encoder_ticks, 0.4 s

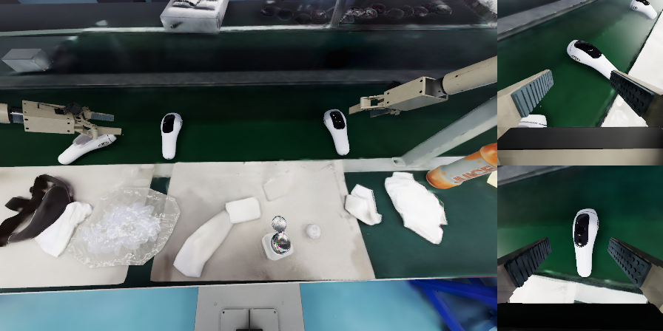R joints 63 84 76 65 56 36 -54, 777 -360 120, 45 26 -85, 8 -96 -25, 76. L joints -77 59 96 -63 139 62 97, 750 424 100, 41 -62 -67, -76 -63 13, 75. Base. Head 0 63. Camera 383 0 527, 45 0 -89, -1 -100 0
2769,2999,2915,2787,2689,2459,1434,76,1171,2725,3140,1330,3630,2752,3151,75,0,0,2048,2047,2765

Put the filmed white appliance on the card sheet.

2769,2999,2915,2787,2689,2459,1434,75,1116,2677,3199,1323,3694,2726,3196,76,0,0,2051,2047,2765
